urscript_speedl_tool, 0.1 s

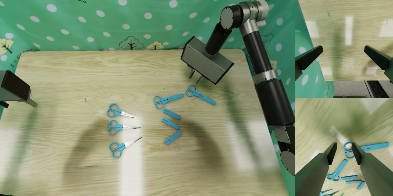R 203 577 328, 1 100 1, 73 0 -68, 30. L -385 503 186, 0 100 -1, 100 0 3, 82. Camera 621, 3 92 39, 100 -3 0

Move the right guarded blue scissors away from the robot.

speedl(in_tool([-0.005, 0.059, -0.001, -0.02, 0.04, 1.49]), a=5) # right
rq_move(162) # right
speedl(in_tool([0.000, 0.000, 0.000, 0.00, 0.00, 0.00]), a=5) # left
rq_move(0) # left
